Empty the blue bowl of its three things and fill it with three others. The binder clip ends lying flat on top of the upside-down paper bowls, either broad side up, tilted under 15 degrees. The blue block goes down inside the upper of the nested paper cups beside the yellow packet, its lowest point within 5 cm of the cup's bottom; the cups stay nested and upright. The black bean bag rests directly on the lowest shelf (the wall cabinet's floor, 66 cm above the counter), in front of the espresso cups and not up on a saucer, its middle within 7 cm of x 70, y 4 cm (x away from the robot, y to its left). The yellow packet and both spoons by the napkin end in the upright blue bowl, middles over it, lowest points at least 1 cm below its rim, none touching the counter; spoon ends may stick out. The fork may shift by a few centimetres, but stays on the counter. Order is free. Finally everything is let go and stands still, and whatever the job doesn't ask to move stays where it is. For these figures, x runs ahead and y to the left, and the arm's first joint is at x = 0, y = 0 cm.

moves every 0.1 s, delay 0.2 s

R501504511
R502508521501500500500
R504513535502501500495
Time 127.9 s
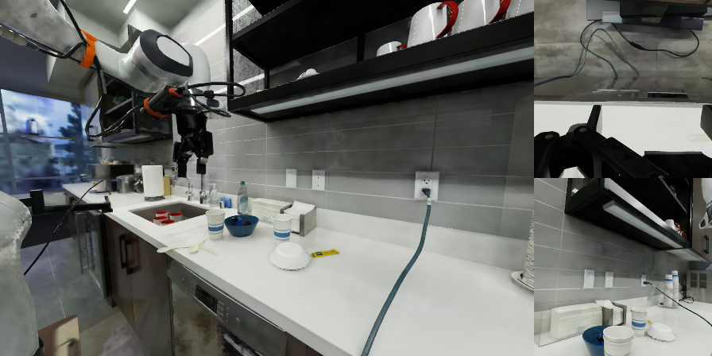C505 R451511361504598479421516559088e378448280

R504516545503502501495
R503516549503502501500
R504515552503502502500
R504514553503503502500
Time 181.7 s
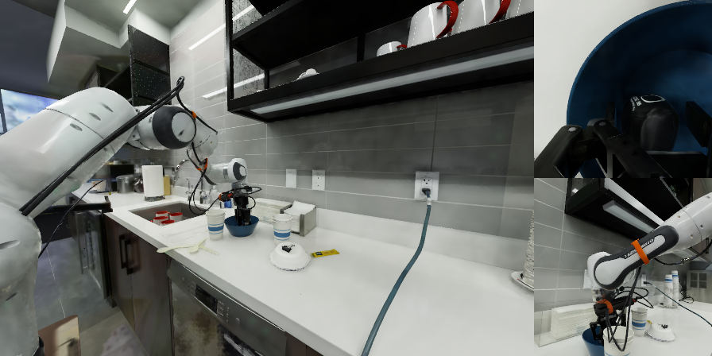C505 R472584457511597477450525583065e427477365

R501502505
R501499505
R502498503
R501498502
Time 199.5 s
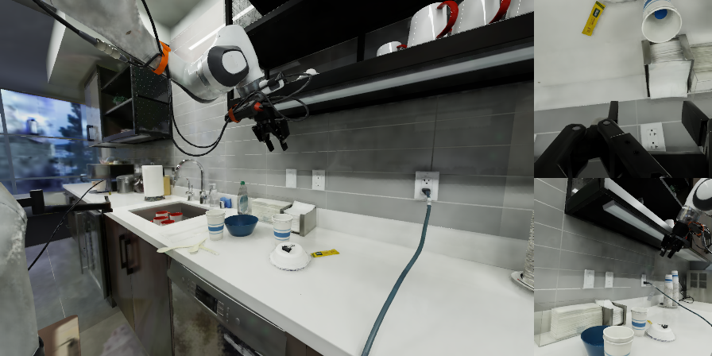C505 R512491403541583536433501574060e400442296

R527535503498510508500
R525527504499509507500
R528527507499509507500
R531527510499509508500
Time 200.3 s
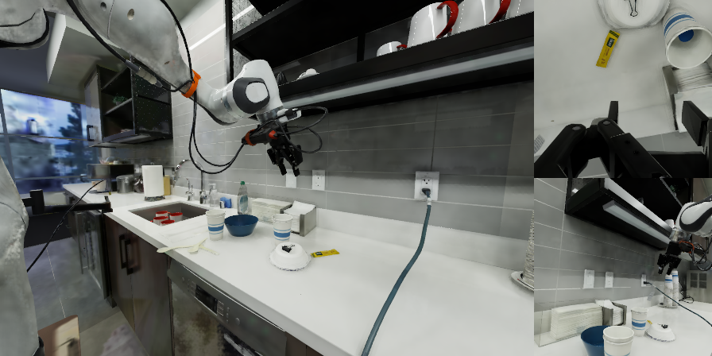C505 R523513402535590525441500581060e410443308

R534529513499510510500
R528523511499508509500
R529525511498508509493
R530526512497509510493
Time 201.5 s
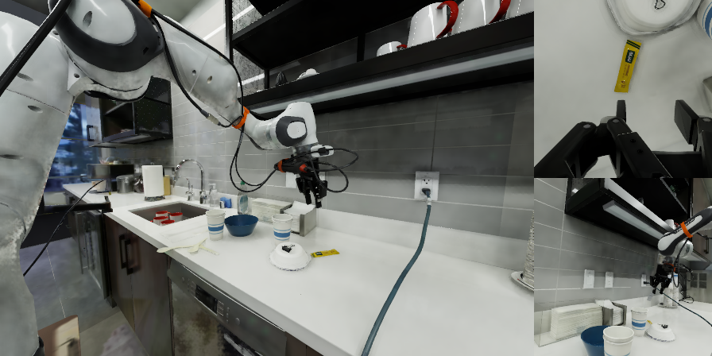C505 R545541406521597513455498589048e434455331

R524535514497509510500
R520528513498508508500
R518531513498508508500
R515534513497509509500
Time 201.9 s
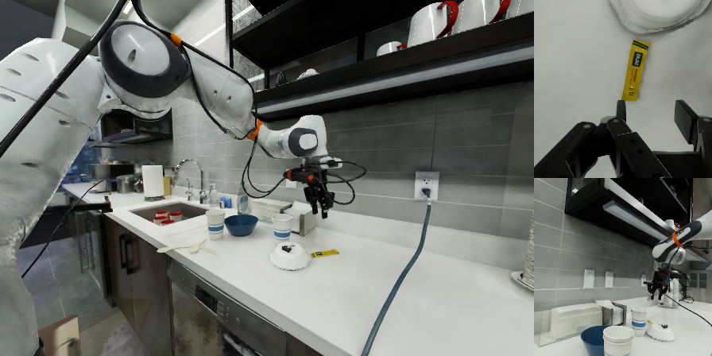C505 R551551407515599508460499592048e442462338

R513539513497510510500
R511531513498508508500
R509530513498508508500
R505527512498507507500
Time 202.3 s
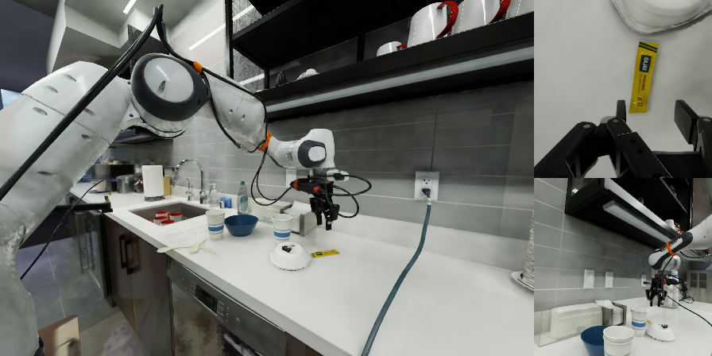C505 R555562407509600504466500594048e449471342

R503523512499507507500
R501520512499506506500
R500517512500506506500
R499511511500505505500
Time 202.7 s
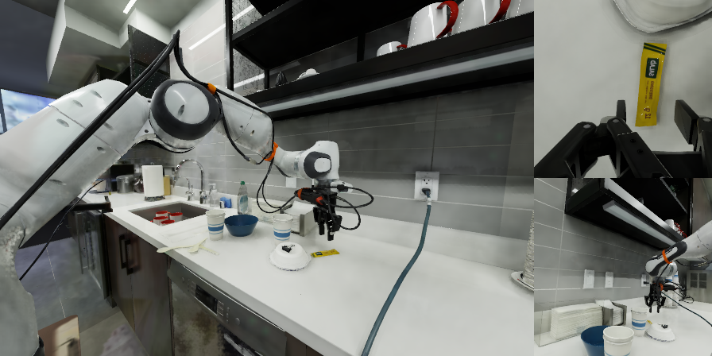C505 R557571408505600500470501595048e454479345

R499508511501504504500
R498506510501504503500
R497506510501504503500
R497506510501504503500
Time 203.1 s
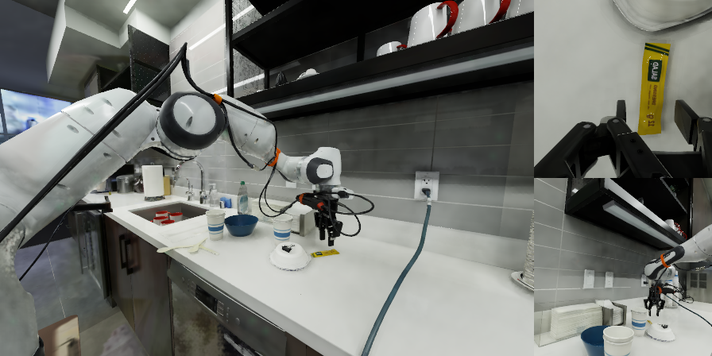C505 R557576408503600499471502596048e456483347

R497507511501503503500
R498507511501503503500
R498505511502503502500
R499502510502503502500
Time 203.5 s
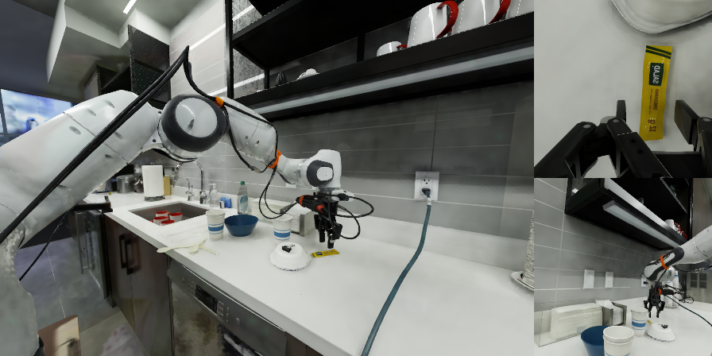C505 R557578408502600499472502596048e456484347

R499500510502503502500
R499498511502503502500
R499498511502503502500
R499499511502503502500
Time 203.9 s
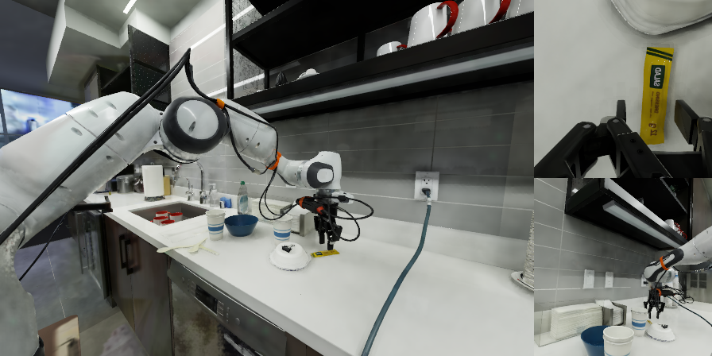C505 R557580408501600498472502596048e457485347

R499499508501503502500
R498500505
R499500502
hold
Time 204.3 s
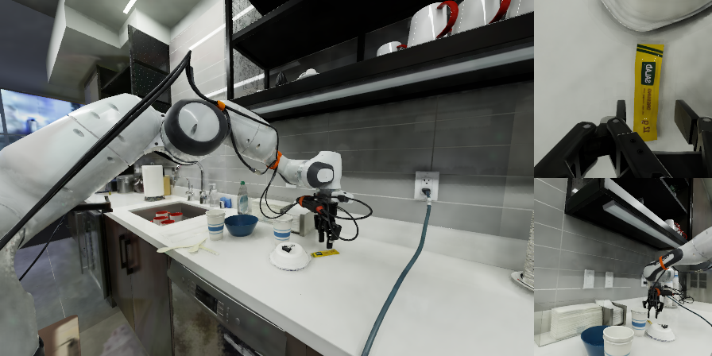C505 R557579410500600501474500596048e457486348

hold
hold
hold
hold
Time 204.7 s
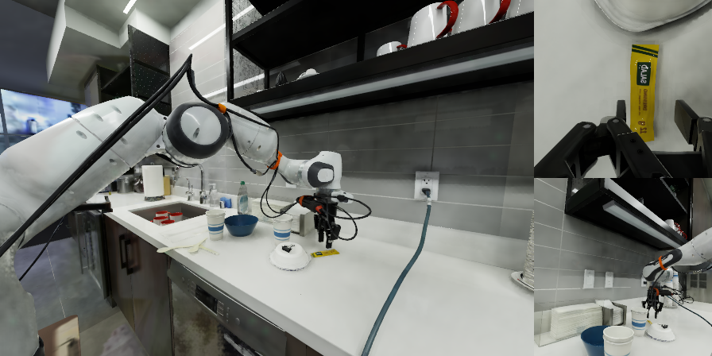C505 R557579411499600500475500597048e458487348

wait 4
R499503499
R499506499
R499507499
R499510499
R499511499
R500511500
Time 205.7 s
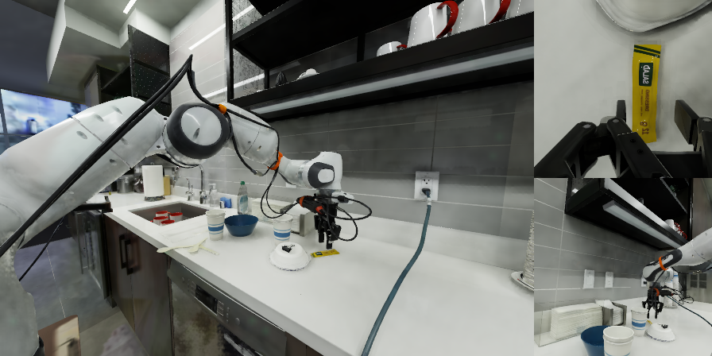C505 R557580410499600500475500597048e458487348

R500511500501501499500
R501511501
R502510501
R502511501
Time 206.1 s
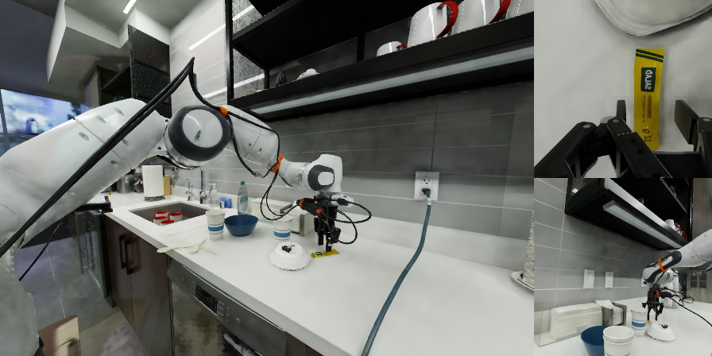C505 R556583410498600499475500597048e458488348

R503512501501501497500
R503512501501501497500
R503512501
R502513501
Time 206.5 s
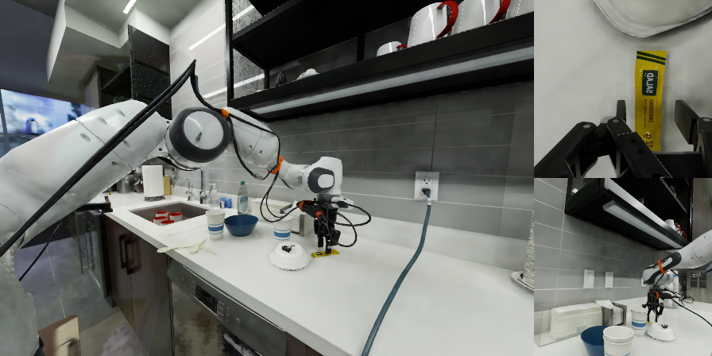C505 R556585410498600499475500597048e458489349

R502510501
R502510501
R502510502
R502510502
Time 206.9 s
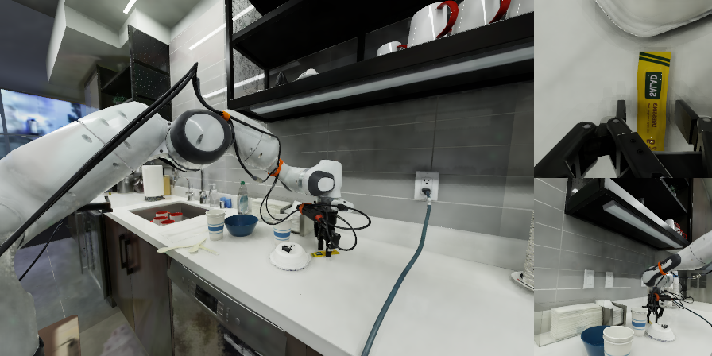C505 R556587410498600499476501597048e459490349

R502511502
R502511502
R501511502
R500500500500500500500
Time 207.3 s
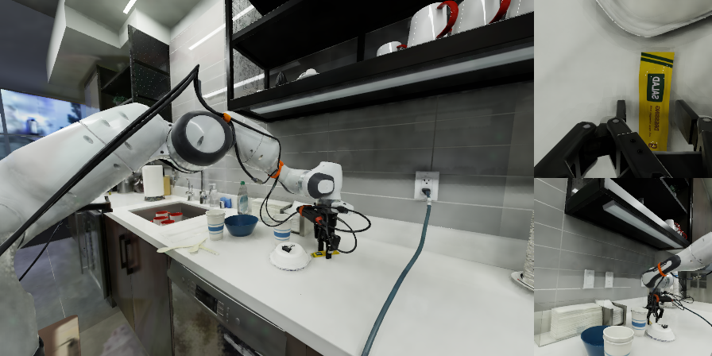C505 R556589410498600499476501597048e459491349

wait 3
R500501500500500500460
R500502500500500500460
R500503500500500500460
R498504501500500500464
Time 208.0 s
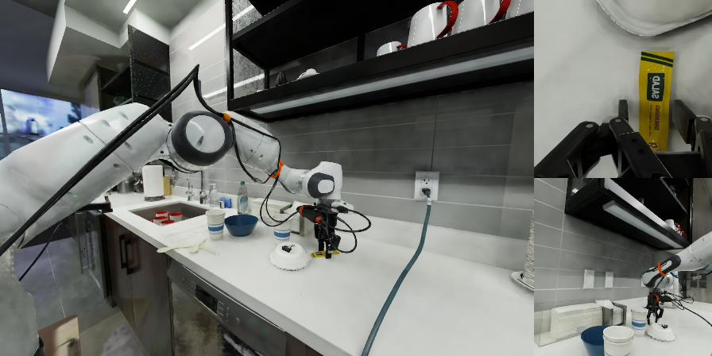C505 R557589410498600499476501597040e459491349

R498504501500500500473
R498504501500500500473
R498504501500500500473
R498504501
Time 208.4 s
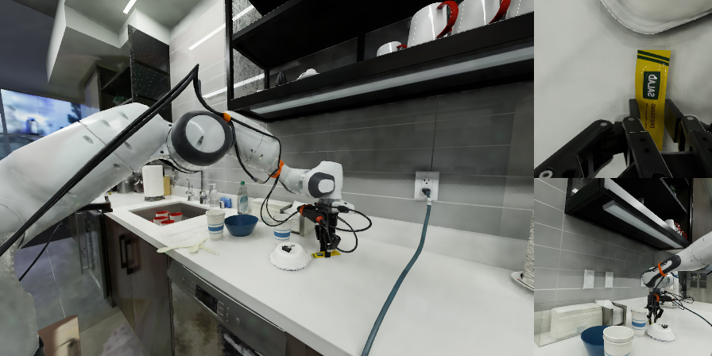C505 R557588409498600499476501597027e459490349

R498504501
R498504501
R498504501
R498504501
R498504501
R498493501
R498481501
R498460501500497500490
R498439501500495500490
R496420500500492500490
R495409499499489500490
R496430497499490499490
R485438503499488499490
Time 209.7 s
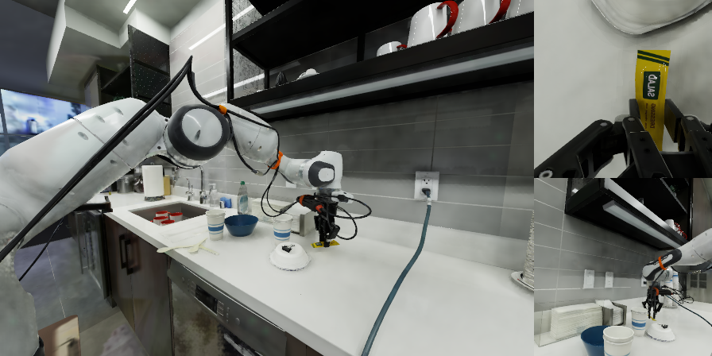C505 R556576411498600500474499596027e458487348

R475445508498486499490
R465457514497486499490
R459466517497487498490
R456475516498488498490
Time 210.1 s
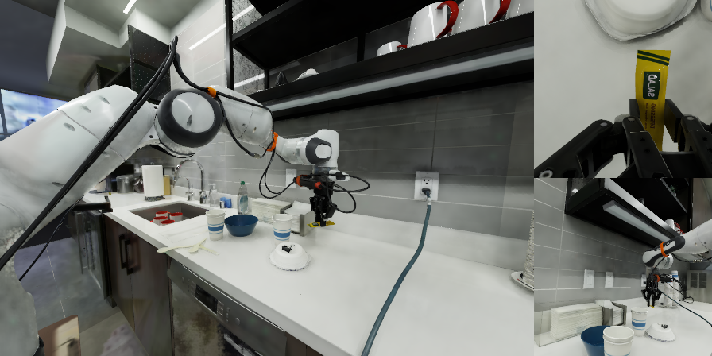C505 R552559415497600501465498594027e454481347

R467483506498490499490
R469488504498491498490
R469491505499491497490
R465492510499491497490
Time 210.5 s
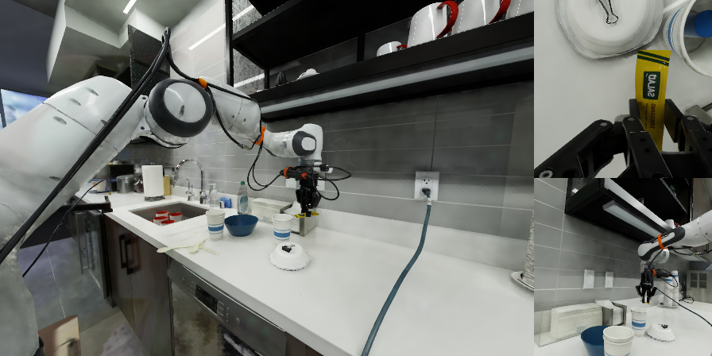C505 R539554423497600500457499590027e448475348

R472491507499492497490
R470491509499492496490
R470491510500493496490
R466491513500492496490
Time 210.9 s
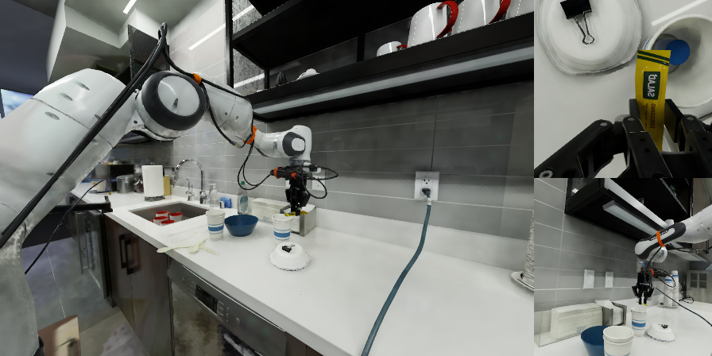C505 R529554428496600499451499587027e444472348

R474490508500494496490
R472490509500494496490
R471490510500494496490
R467491513500494496490
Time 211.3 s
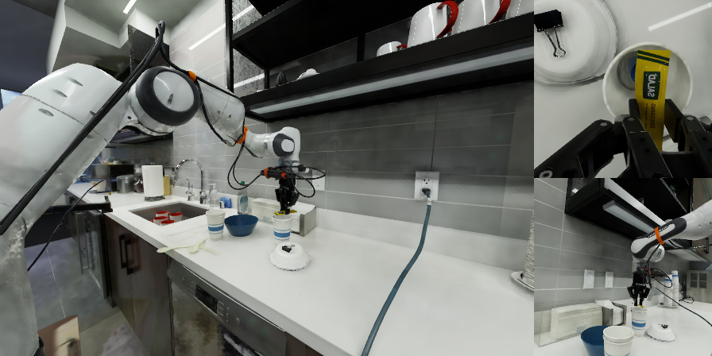C505 R519554434496600499445499584027e440469349

R475491509500495495490
R473491510500495495490
R472491511501495495490
R468491514501494496490
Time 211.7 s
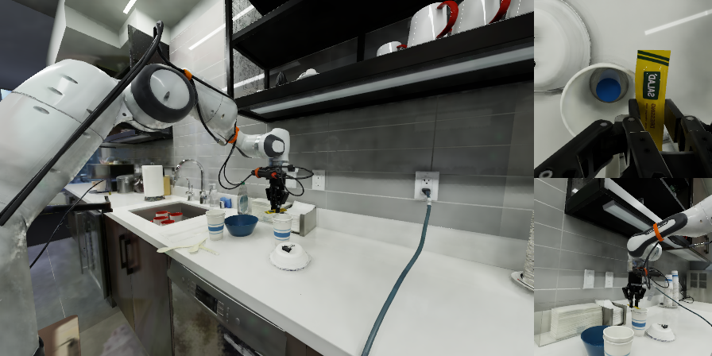C505 R509555440496600498441499581027e436467350

R476490509501495496490
R475490511500495496490
R474491512500495495490
R469491516501494495490
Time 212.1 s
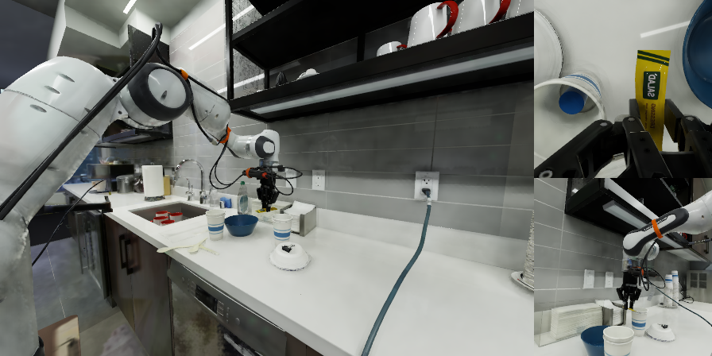C505 R499555445496600499437498577027e433465350

R476491511501496495490
R475492512501495495490
R474492512501495496490
R471493516501494496490
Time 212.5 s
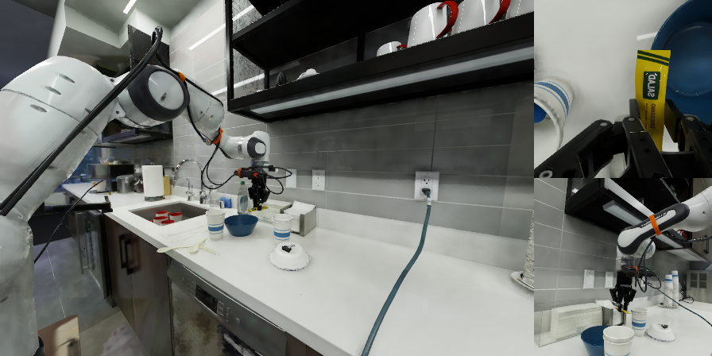C505 R489556451497600499433499574027e430465352

R479492511501495496490
R479499512501494495490
R479506513501493495490
R476512516501492495490
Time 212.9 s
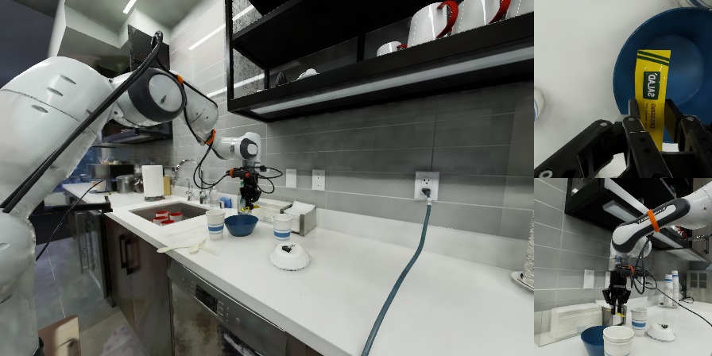C505 R478556457496600498429498570027e427465353

R484509513501494495490
R489518511501494496490
R495526509501493496490
R497532508502492496490
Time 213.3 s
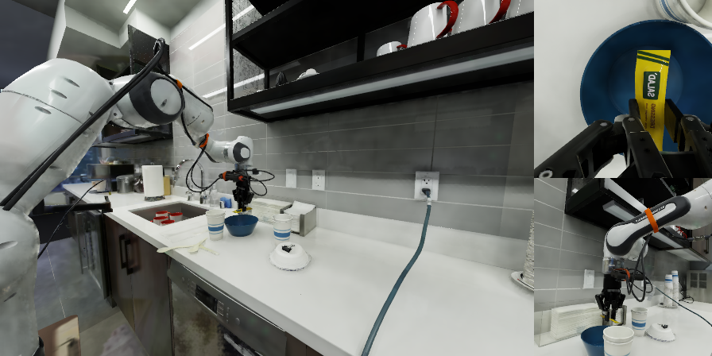C505 R469560461497600498424499565027e425465355

R501535507502493496490
R503532505502493496490
R506522503501494496490
R508516502501495496490
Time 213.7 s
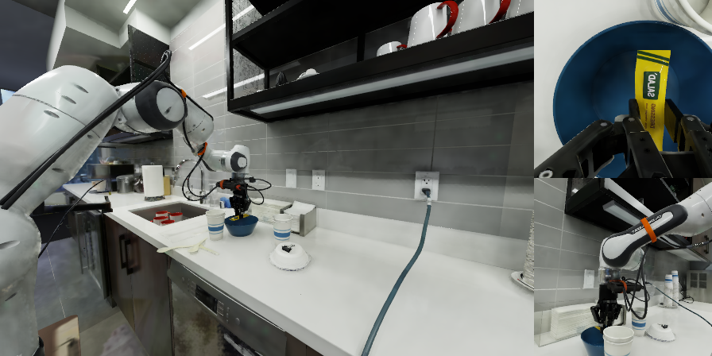C505 R466571463497600498422499562027e425468357

R509512502502496496490
R509509502502496496490
R509507502502496496490
R509505501502496496490
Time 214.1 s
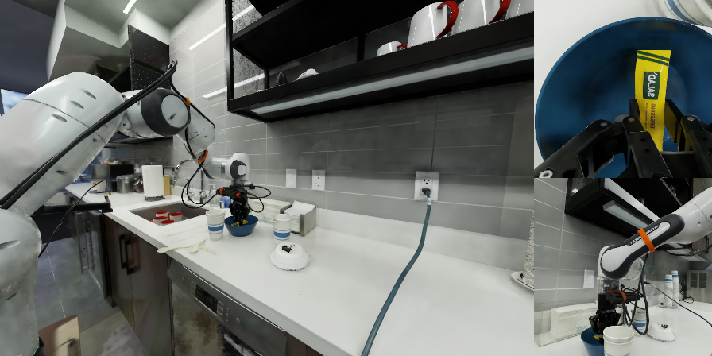C505 R465579463498600498421499561027e426471360

R509504502502496496490
R508503501502496497490
R508503501501496497490
R508501501501496497490
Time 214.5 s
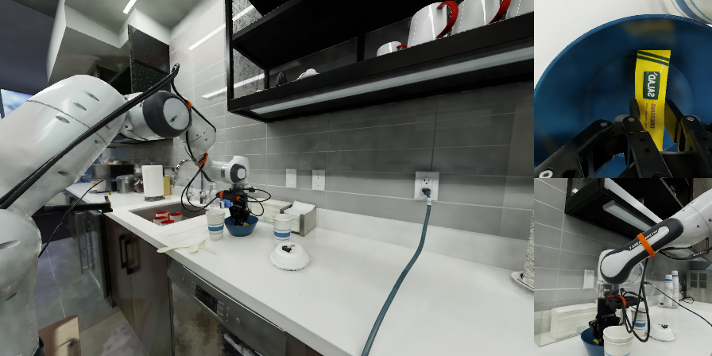C505 R465582463498600498421499561027e426472360

R509500502502496497490
R509499502502496497490
R509498502502496497490
R509497502502497497490
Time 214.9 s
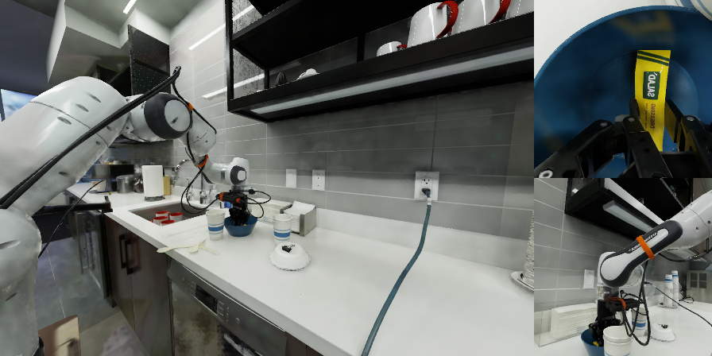C505 R465584463498600498421500561027e426472361

R509496502502497497515
R509495501502497497515
R509495501502497497515
R509495501501497497508
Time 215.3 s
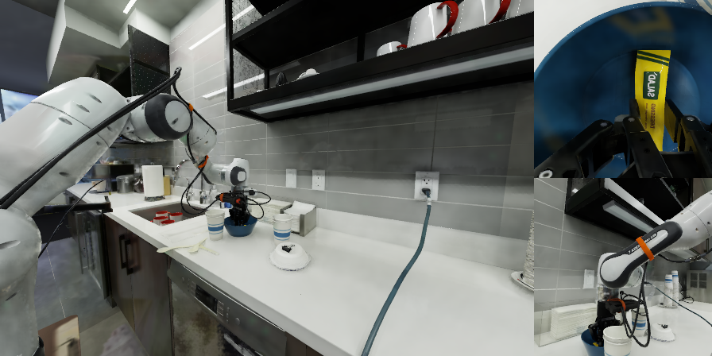C505 R465585463498600498421499561031e427473361

R508495500501497497500
R506496499501498498500
R504496499
R502496497
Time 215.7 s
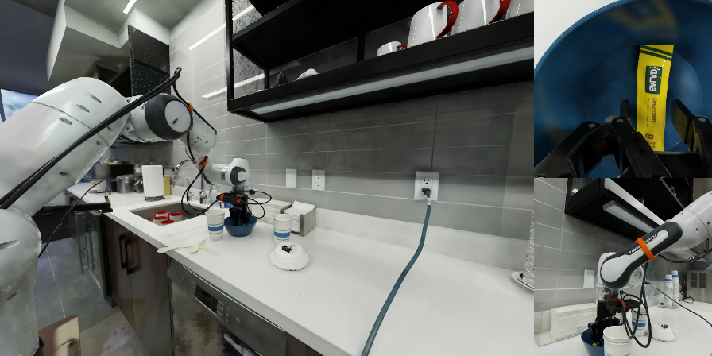C505 R467585464500600499420500560042e427473361

R501497497
R499497497
R499499498
R498500498
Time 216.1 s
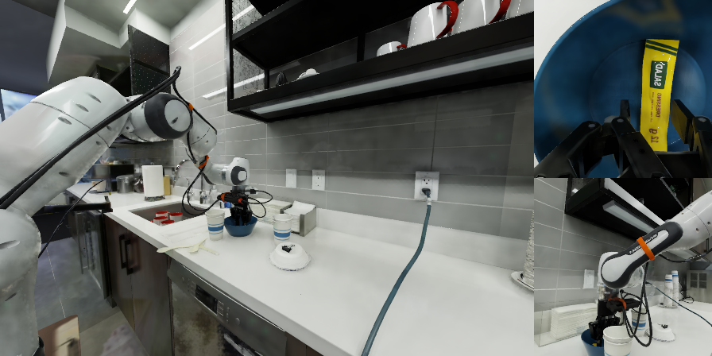C505 R468584464501600500419501559042e427472361

R499500499
hold
hold
hold
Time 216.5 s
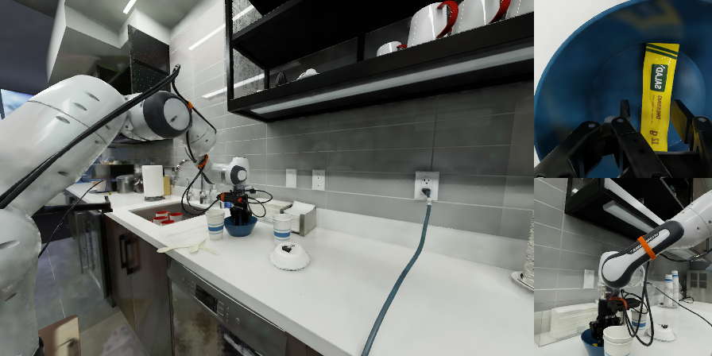C505 R467584463501600500419501559042e426472360

R500490501
R500479501
R500461501500499499494
R499446500499499500494
R494435495499495499500
R490428492500492498500
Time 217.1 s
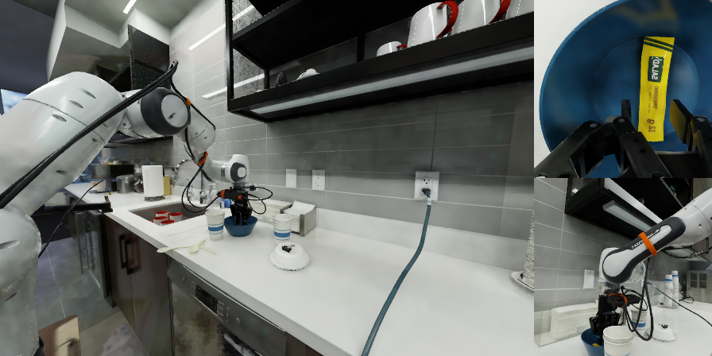C505 R468578464502600502419500559038e426469359

R477435482501490497500
R464445470501489497500
R456464462500490498500
R454476458500491498500
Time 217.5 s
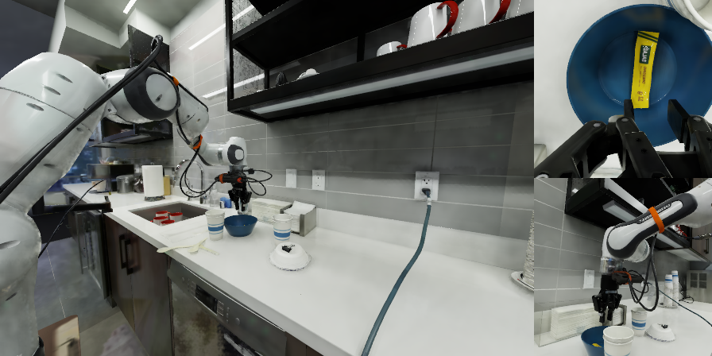C505 R466558463505600505415501553036e422462351

R457485459500493498500
R460489462501493498500
R461490463502493497500
R463490465503494497500
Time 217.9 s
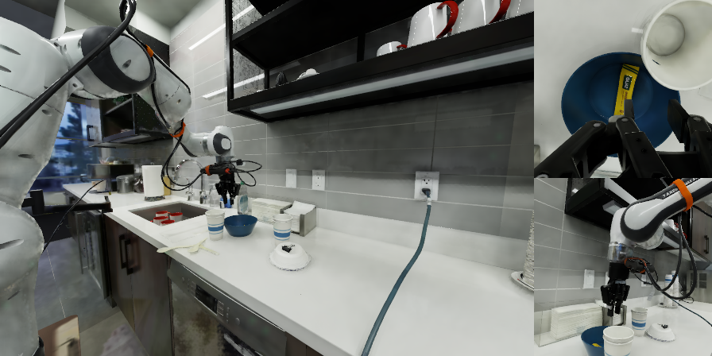C505 R454550453506600506411503546036e415452339

R462491466503493497500
R462492466503493497500
R462493467504493497500
R465503469504492496500
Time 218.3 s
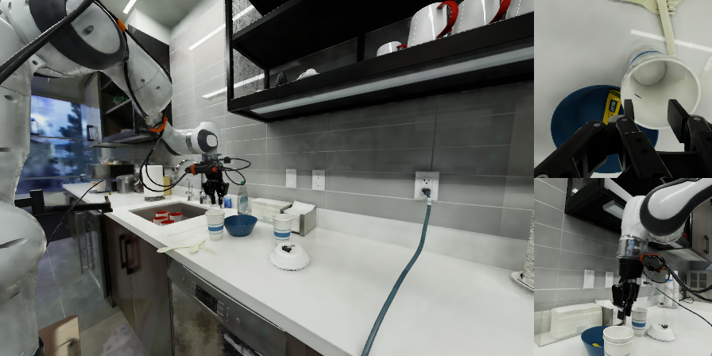C505 R443548444508599508408504540036e409446328

R467513471504491496500
R470520474504490496500
R478530482504491497500
R486536489504491497500
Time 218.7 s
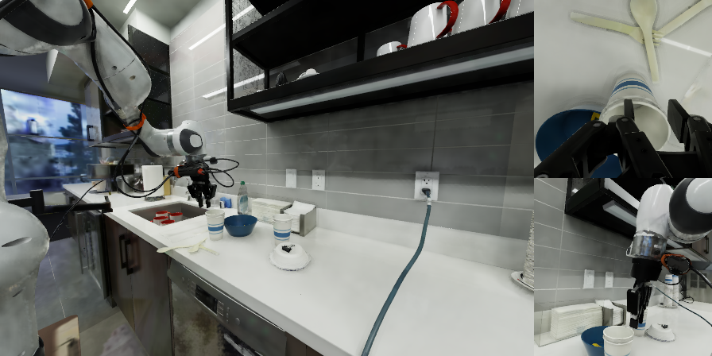C505 R432550434510599511406506533036e404443318

R492538494504492497500
R496527499503495498500
R497524504502496499500
R498521508502497499500
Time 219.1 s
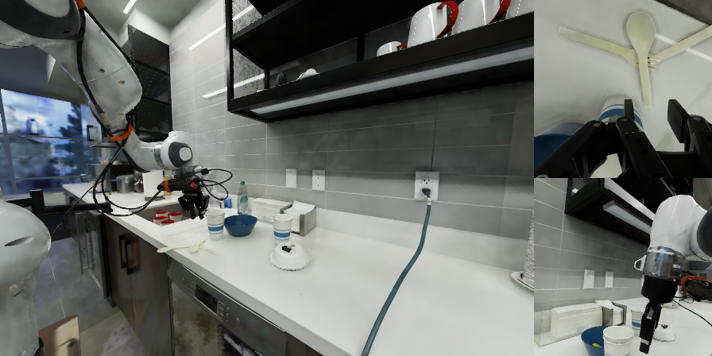C505 R428561429512598516403508525036e402443315

R499521511502497499500
R500520511501497499500
R500517511
R501511511
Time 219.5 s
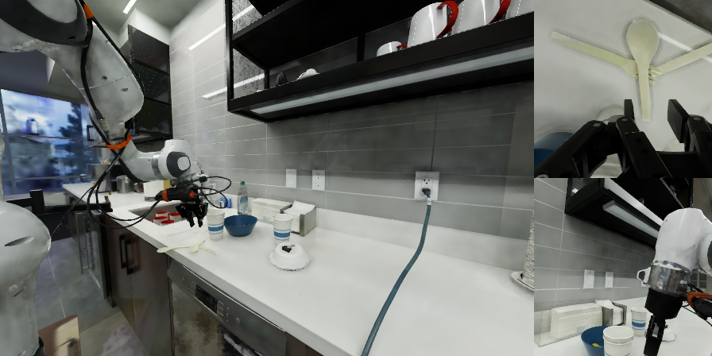C505 R427568428513598518403509521036e403443317

R502509511
R502508511
R503508511
R503509510
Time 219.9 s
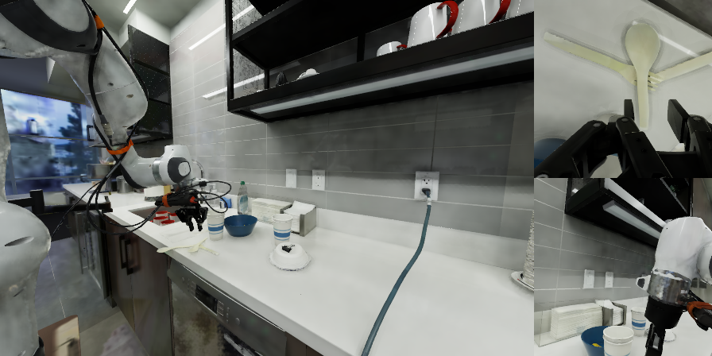C505 R426572428513598518402510519036e404444320

R503510510
R503507510
R503504510501503500500
R503502510501503500500
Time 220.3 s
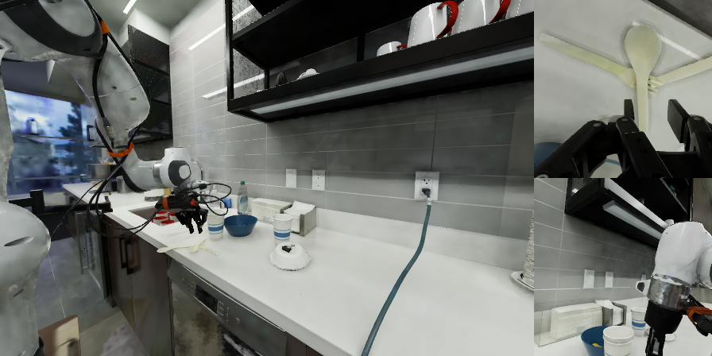C505 R426574428513597518402510518036e405444321

R503500510501503500500
R503500510501503501500
R503500510501503501500
R503500510
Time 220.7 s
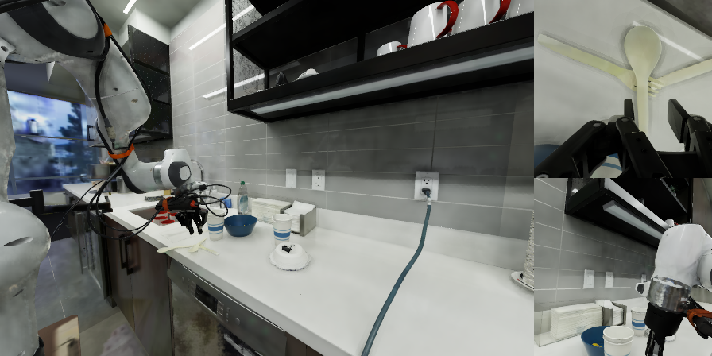C505 R426575428513597518402510518036e405444322

R502500509
R500500508
R499500505
R499500502
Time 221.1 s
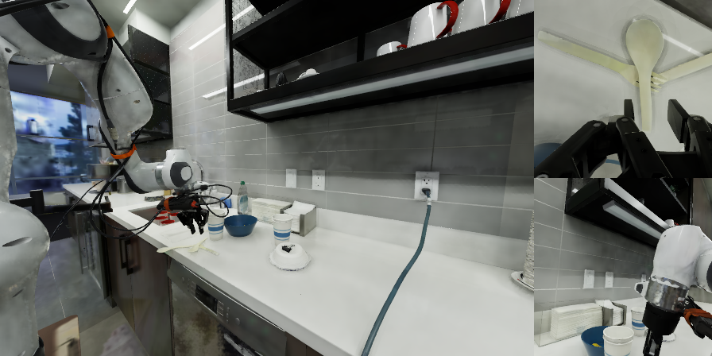C505 R427575429513597519402509520036e405444323

hold
hold
R500499498
R500499498
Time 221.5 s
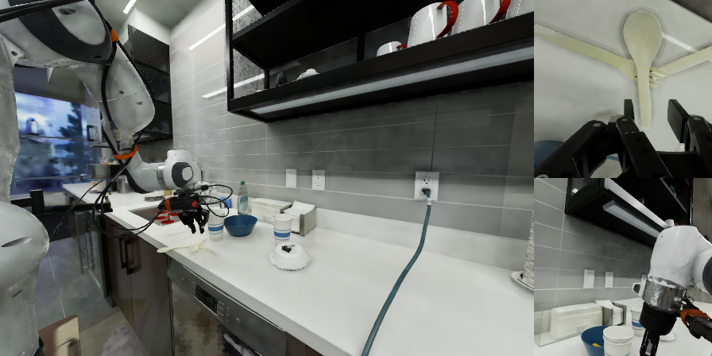C505 R427575431513597519403509520036e406445325

R500499498
R500499498
R500499498
R500499498
R500499498
R500499498
R500499498
R500499498
R500499498
R500499498
R500498499
R500505503501497500500
R500512508501495499500
R501519511502493499500
R501525514502492500500
R502523515503493500500
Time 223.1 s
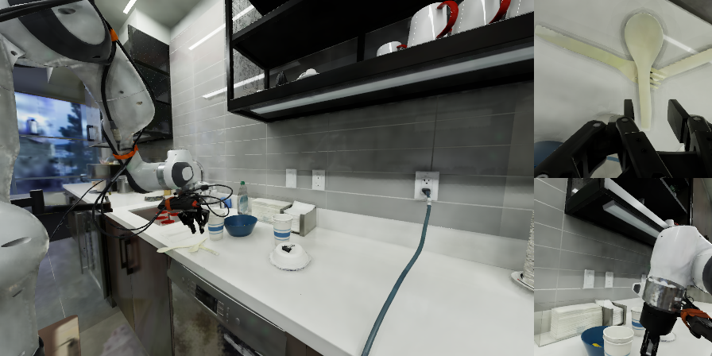C505 R427576430513597518402509519036e406445325

R503523515503494500500
R504520515503496499500
R504518514502496499500
R503515513502497499500
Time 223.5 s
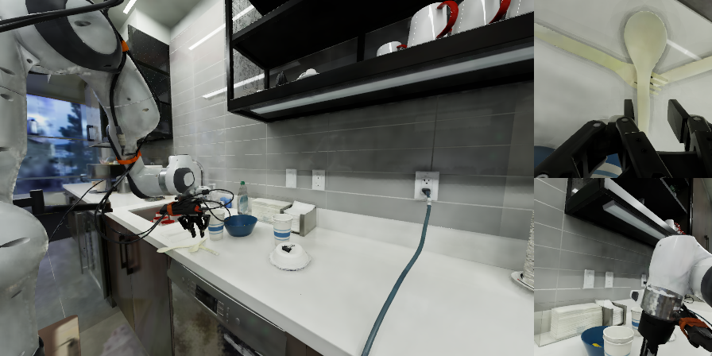C505 R427581432512597519402509515036e408446329

R504514513503498500500
R504514513503499500500
R504514512503499499500
R504513511
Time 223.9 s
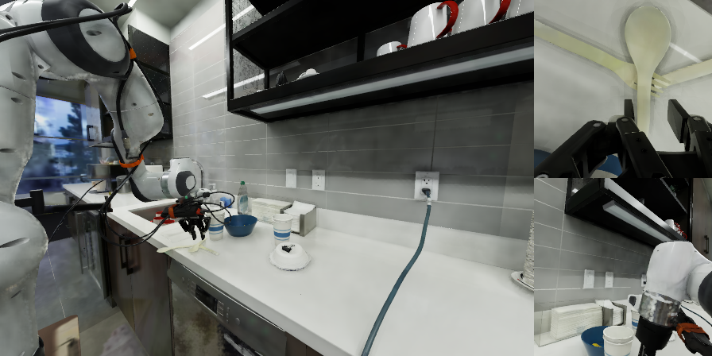C505 R427583433511597519401509513036e409447332

R503512510
R502511509
R502509509
R502508509
